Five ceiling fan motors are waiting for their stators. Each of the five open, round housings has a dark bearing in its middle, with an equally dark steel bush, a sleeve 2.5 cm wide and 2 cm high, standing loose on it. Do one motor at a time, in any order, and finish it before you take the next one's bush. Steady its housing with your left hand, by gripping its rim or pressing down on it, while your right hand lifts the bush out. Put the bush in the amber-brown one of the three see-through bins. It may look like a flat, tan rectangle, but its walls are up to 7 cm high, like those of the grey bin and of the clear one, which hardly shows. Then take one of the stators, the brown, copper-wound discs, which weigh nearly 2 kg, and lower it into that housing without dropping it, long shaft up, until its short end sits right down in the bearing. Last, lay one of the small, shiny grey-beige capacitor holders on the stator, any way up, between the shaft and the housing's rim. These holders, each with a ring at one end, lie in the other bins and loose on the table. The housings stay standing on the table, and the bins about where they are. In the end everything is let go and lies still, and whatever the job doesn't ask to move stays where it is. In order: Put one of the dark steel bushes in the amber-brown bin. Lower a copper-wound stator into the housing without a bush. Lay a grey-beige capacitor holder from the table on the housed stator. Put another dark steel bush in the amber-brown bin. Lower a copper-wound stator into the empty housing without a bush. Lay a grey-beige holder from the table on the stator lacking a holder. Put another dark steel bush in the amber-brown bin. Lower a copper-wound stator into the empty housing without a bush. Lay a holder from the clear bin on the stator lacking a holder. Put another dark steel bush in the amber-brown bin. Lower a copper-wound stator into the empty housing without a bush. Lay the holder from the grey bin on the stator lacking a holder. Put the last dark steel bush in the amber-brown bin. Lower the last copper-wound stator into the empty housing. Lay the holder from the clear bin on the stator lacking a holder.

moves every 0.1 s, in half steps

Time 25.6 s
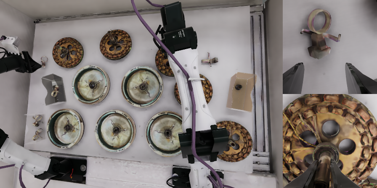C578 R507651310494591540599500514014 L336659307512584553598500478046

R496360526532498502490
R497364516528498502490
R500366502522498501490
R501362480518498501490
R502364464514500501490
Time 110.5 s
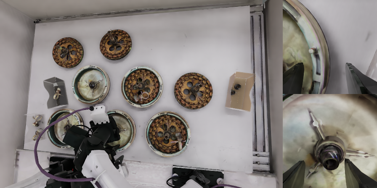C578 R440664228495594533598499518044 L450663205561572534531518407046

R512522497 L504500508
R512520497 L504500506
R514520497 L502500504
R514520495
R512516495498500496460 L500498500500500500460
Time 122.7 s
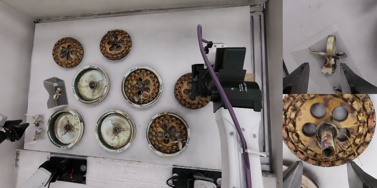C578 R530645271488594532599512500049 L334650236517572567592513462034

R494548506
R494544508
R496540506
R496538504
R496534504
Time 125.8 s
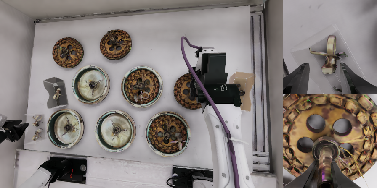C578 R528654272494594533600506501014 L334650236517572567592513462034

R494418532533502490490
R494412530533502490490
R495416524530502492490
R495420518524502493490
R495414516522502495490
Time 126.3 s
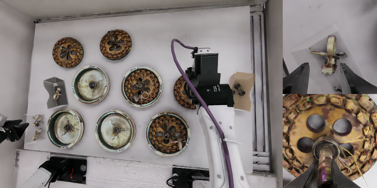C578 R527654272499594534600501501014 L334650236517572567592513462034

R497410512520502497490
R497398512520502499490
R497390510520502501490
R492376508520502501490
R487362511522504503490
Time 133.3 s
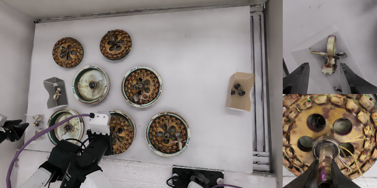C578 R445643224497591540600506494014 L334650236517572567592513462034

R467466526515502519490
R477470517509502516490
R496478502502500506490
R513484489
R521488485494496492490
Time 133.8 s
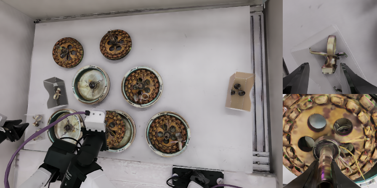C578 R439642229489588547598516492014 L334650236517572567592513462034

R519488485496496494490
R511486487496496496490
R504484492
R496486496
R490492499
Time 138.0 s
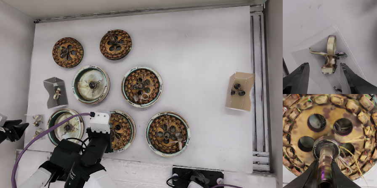C578 R443644226494590544599510493014 L334650236517572567592513462034

R506502500
R504502500
R504500500
R504502500
R504500500
R504502500
R504500500
R504500500
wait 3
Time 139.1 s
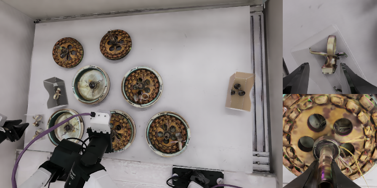C578 R444645226495590543599510493014 L334650236517572567592513462034

hold
R502502502
R502504502500500498490
R502510502500500496490
R502516502498500494490
R500520502498500494490
R500526500498500492490
R500532500495500490490
R502536500495500488490
R502540500495500488490
R504540500495498486490
R506532498495498488490
R508530498495498488490
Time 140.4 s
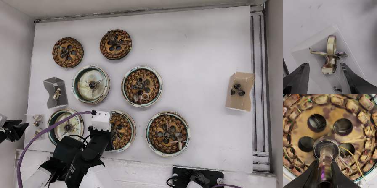C578 R443649227498591542599506492014 L334650236517572567592513462034

R508524498495498490490
R510524495495498490490
R510520495495498490490
R510516495497498490490
R510514495498498492490
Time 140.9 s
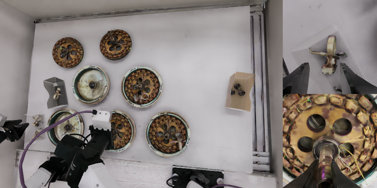C578 R443651227499591542600505492014 L334650236517572567592513462034

R510512495498498492490
R510510495498498492490
R510510495498498492490
R510510495498498492490
R510508495498498492490
R510508495498498494490
R508508496498498494490
R508508496498498494490
R508508496498498494490
R508508496498498494490
R508508496498498494490
R508508496498498494490
R508506496498498494490
R508506498
R508504498
R506504498
R504504498
R504504498
R506504498
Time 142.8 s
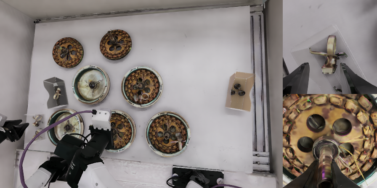C578 R443652227500591541600504493014 L334650236517572567592513462034

R506504498
R506504498
R506504498
R506504498
R506504498
R504504498
R506504498500500498533 L498506502
R504504498500500498533 L494512502
R506504498498500498529 L490530505488500505500
R500506492494502502500 L488548509477502509500
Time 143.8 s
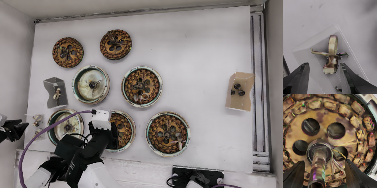C578 R445651228502590544600501494045 L333651236517573566592513462034

R493506490492502504500 L493564510473500510500
R491506490494502504500 L497566510475500509500
R491506490494502504500 L494560504480496509500
R491506490494502504500 L496548498484494507500
R494506492494502504500 L498544496488494505500
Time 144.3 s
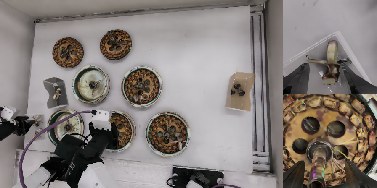C578 R444651227502590543600501493045 L334659239515581557590513458034

R494504494 L498538498492494502500
R496504496 L500540498494494500500
R498504498 L502538498494496500500
L504536498
L504532498
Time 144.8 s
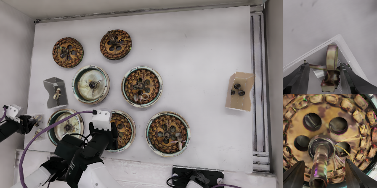C578 R444652227501591541600502492045 L334663240513582556590514459034

L504532498
L502528498
L504524496
L504522494
R502504500 L504520492
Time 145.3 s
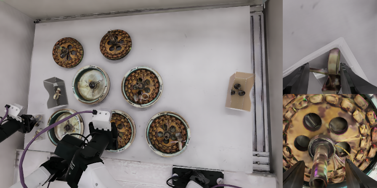C578 R444652227501591541600502492045 L334664241513582556590514459034

R502504500 L504520492
R502502500 L506520492
L506516492496498498467
L504510494498498498467
L502506494498500498479
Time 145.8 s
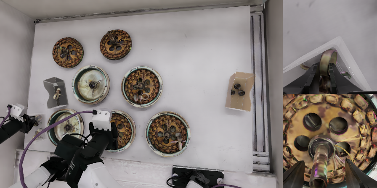C578 R444652227501591541600502492045 L334666240512582556590514460010

L502504496498500500491
L502504496498500500491
R500500500 L500500500500500500491
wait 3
R500494502 L502492498
R500488502 L502484496
R498468502 L504466494
R498450500 L507448490
R498434504 L509422487
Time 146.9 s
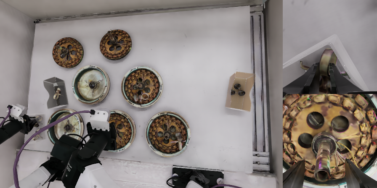C578 R443647227500591541600504492045 L336665239514583554591511459010

R504430506 L507396488
R515440521500504496500 L510384497506502506491
R524450539502506494500 L520390497506504506491
R534468562502506492500 L546412495504506502491
R536484576503504490500 L566428494
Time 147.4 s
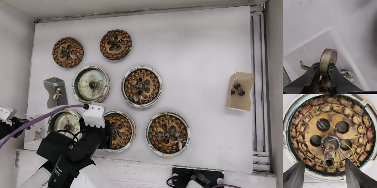C578 R444636233499590543599507488045 L339651238513583554590513458010

R535498582505502488500 L582440499502500500491
R531502582507500488500 L586446501504494502491
R527504585507498490500 L588458499504488502491
R525502587510498491500 L588472493502484498491
R523504591510498491500 L584478493500482498491
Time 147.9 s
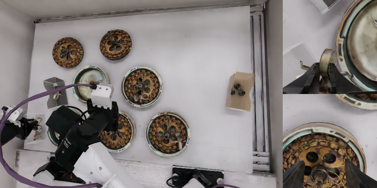C578 R450636247505590544599502485045 L355644239514583555588515456010

R520504595512496493500 L580480495502480498491
R516504595512496495500 L578480500502480500491
R516506597512496495500 L576480500504480500491
R516504597514494495500 L572478506506480502491
R516504599514494495500 L571480508508480502491
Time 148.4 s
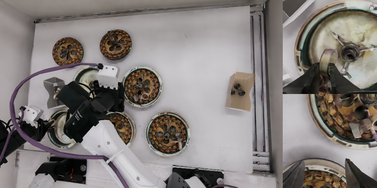C578 R456638264508588547599499484045 L375644237513585551589513456010

R516506597514492495500 L571480510510480501491
R516504599514492495500 L571478514512480499491
R516504597514494497500 L571478516514478499491
R514504595512494497500 L571478520514478499491
R511502582510496497500 L575480524514476499491
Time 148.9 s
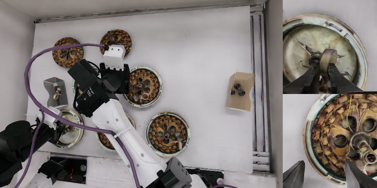C578 R460640280510585551599498484045 L392645235510586550589515457010

R506500570508498498500 L578476528514474497491
R503500550506498498500 L580468531518472495491
R502500536504500500500 L582458535522472493491
R503502520 L586456537522470491491
R505502514 L588460535522468491491
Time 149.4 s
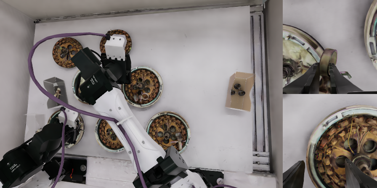C578 R461640288510584553599499484045 L408647235503586550591518463010

R503502510 L590464535520468491491
R500502508 L590468531518468491491
R500502508 L590470529518472491491
R500502508 L588472527516478493491
R500502508 L579480521516488493491
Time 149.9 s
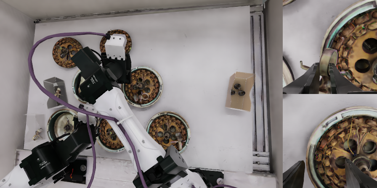C578 R461640288510584553599499484045 L426648237499585553594518473010

R502502506 L571486520514496495491
R502500504 L549482519514498495491
L539488524514498493491
L532492528516498491491
L526496527516498491491
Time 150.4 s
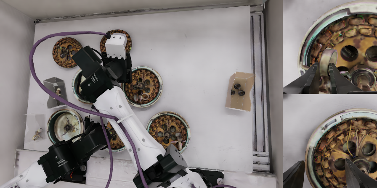C578 R461640289510584553599498484045 L433651237499585553594519472010

L519502523514498491491
L511506517512498495491
L509512516510498495491
L507516514508498498491
L507522512506498498491
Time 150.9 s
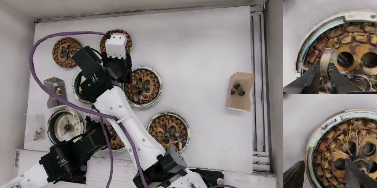C578 R461640289510584553599498484045 L434651238500583556595518473010

L507528512
L507530512
L507530512
L507530510
L507530510
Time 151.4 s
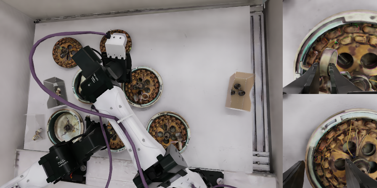C578 R461640289510584553599498484045 L434651239501582557595517473010

L507530510
L507528510504498502520
L507528510504498502520
L507528510502498502518
L518532507500498496505
L522534507498500494500
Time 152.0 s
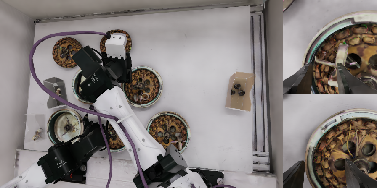C578 R461640289510584554599498484045 L432651239498581559594521474026

L522534505498500494500
L524534505498500494500
L524534505498500494500
L524534505498500494500
L524534505498500492500
L524534505498500492500
L524534505498500494500
L524534505498500494500
L524534505498500494500
L524534505498500492500
L500500500500500500500
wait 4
L500496502
L498490504500498500500
L492474508500496500500
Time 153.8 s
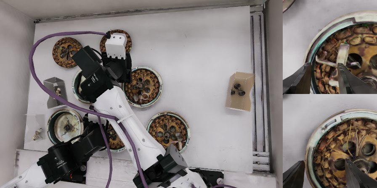C578 R461640289510584554599498484045 L432650239498581559594521474028

L489458511500494498500
L481448523496494496500
L474438540496492492500
L461444556489492489500
L452454563483498489500
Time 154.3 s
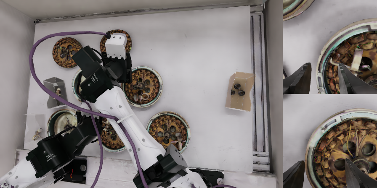C578 R461640289510584554599498484045 L428647243495583555596519479029

R494502498 L448466565477504487500
R486502497500496500500 L450474567475508487500
R467508492502486500500 L456486567475514487505
R453514491502474500500 L458492565473516486505
R433522482502460498500 L458492563475520485509
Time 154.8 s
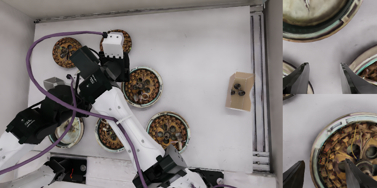C578 R459639290508583556599499487045 L416646256499592540598510481034

R418532475500448498500 L458490565475520483506
R412540469498442496500 L458490565477522483507
R410540469498438498500 L458492565477524483500
R410538471498438500500 L455494561477524485500
R408544471498436500500 L453494559475526485500
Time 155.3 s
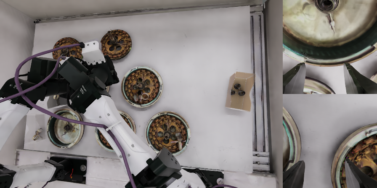C578 R443640287489580559598499519045 L404650271508597522597498475042

R408550469498436498500 L451494557475526485500
R406554467496434498500 L451492557473528486500
R404556463496434498500 L451492549475526485500
R404552465496434500500 L452492541475526487500
R424532474498450504500 L469486516481520489500
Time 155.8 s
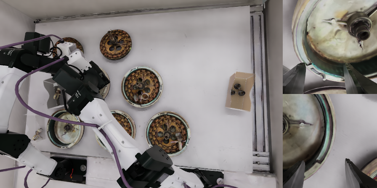C578 R430647283474581553588497548045 L395654285515599508594489468042

R429516480500454506500 L476482503485514491500
R435506482500458508500 L484478495490510493500
R433506482500460508500 L486474503496506494500
R443514479498466506500 L486478507500504494500
R451520477496470504500 L486482503498502494500
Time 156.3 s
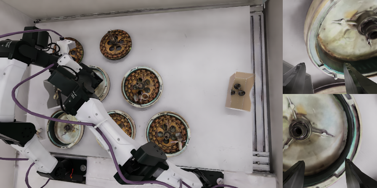C578 R421649282462579548575497566045 L392655287516599501592485465042

R457518478496476504500 L488482503500502494500
R459514480496480504500 L490480505502502494500
R461512480496482504500 L492480502
R465512480496482504500 L492480502
R467516476494484502500 L494480504502502494500
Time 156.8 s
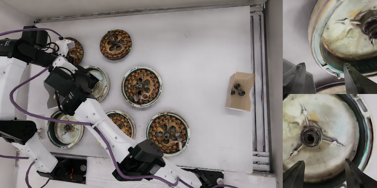C578 R416649282457578546571497571045 L391655288517599500592484465042

R471518478494486500500 L494480502
R475516479494488500500 L496480502
R481518477492488500500 L496480500
R489518477492490498500 L496480500
R489516481492490500500 L496482500
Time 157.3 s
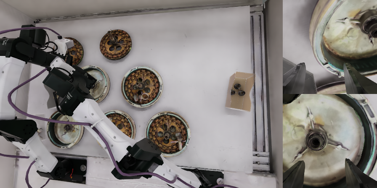C578 R413650281456577546569497572045 L390654288518598500592483465042

R489516481492490500500 L498488498
R489516481492490500500 L500492498
R491514482494492500500 L502496500
R493510486496494500500
R496504492
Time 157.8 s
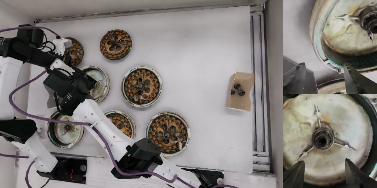C578 R412651279454578542566499575045 L390653288519598500592482465042

R498504496
R502504500
R504504502
R504504502
R504504502
R504504502
R504504502
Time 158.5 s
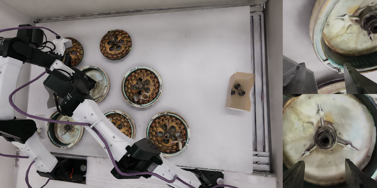C578 R412652278454579541566499575045 L390653288519598500592482464042

hold
R500498504
R500494504
R500494504
R496498504 L498506502
R492504504 L496512500
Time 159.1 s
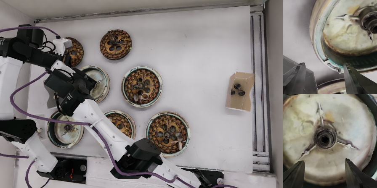C578 R412652278454579541566499575045 L390653288519598500592482464042

R486518509 L494532500
R481532511 L492552498
R477546513 L494554496
R477544513 L496538504
R477532511 L497522510510500501500
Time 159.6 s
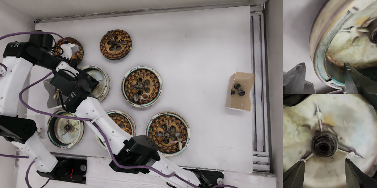C578 R411661279456581539566499575045 L390663287519598496592481465042

R479514511504500506500 L497508510510500501500
R479506511504500506500 L496502506508500502500
R482506509504502506500 L496494502508500502500
R484514507 L496494500506500502500
R484516507 L496494496
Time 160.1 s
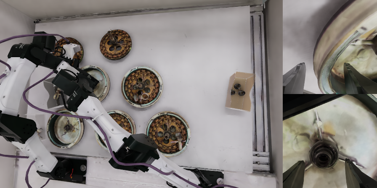C578 R409663281454579541566500575045 L390666288519598498592481465042

R488518505 L496488498
R490524501 L496486496
R492526500 L496484494
R492520500 L496484494
R494516498 L496484494
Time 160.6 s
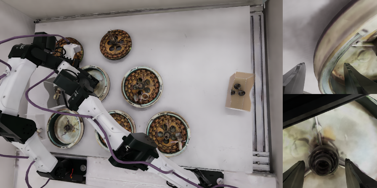C578 R408665282454579541566500575045 L390667288519598498592481465042

R494510498 L496482496
R494506498 L496484500
R494508498 L496490500
R496508496
R496508498498500500460 L498504498498500502460
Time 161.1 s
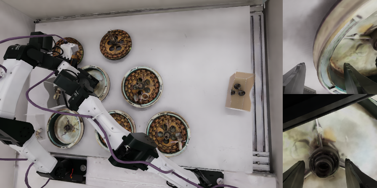C578 R408665282453578541566500575039 L390664288519598501592483464035

R496506498498500500460 L498504498498500500460
R498502500498502500467 L498504498498500500472
R498500500498502500479 L504504500498500498484
R500502500498500500479 L504504500498500498484
R502502498498500498479 L504504498498500498484
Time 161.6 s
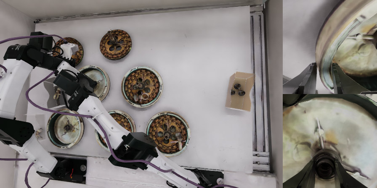C578 R407665282453578541566500575022 L389664288518598501592484464017

R502502498 L502502500
R504502498 L502504500
R504502498 L504504500
R504502496 L504504500
R504502496
R504500498
R504502496
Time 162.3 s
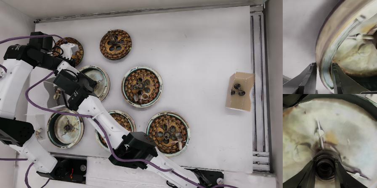C578 R407665282453578541566500575022 L389664288518598501592484464017

R504500498
hold
hold
hold
hold
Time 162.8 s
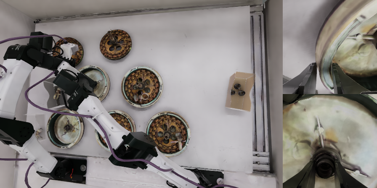C578 R407665281454579541566500575022 L389664288518598501592484464017

hold
R500490500
R500478500
R500462500
R498448502
R509428489504500506490
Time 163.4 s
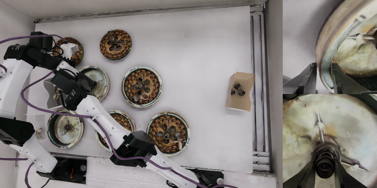C578 R408664281455581539566500575022 L389664288518598501592484464017

R525416477506498506490
R534416468506498506490
R532384468515498517490
R532370466521496525490
R534376462524494527490
